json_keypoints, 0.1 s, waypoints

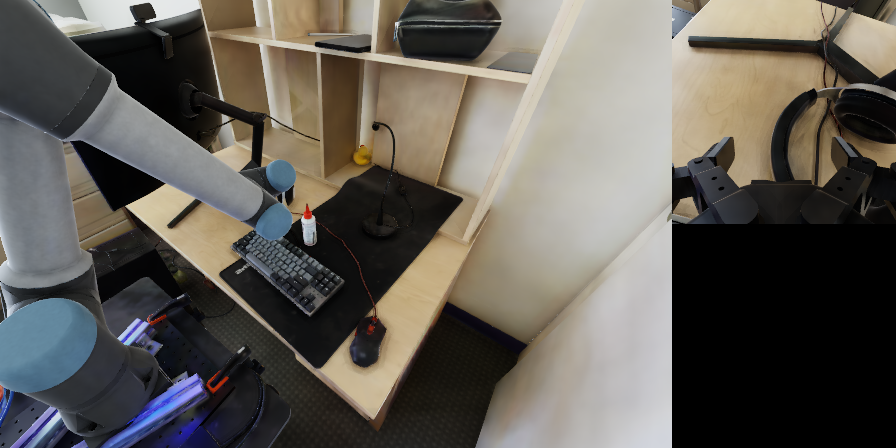R 514 205 91, 6 75 -65, 97 11 22, 85. Camera 101 -463 630, 61 44 -66, 59 -81 0
{"arm": {"points": [506.0, 114.2, 169.6, 462.6, 198.8, 79.5, 564.4, 210.5, 102.6]}}

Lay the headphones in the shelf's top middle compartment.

{"arm": {"points": [513.9, 113.1, 153.8, 478.1, 197.9, 65.8, 560.2, 209.5, 84.6]}}
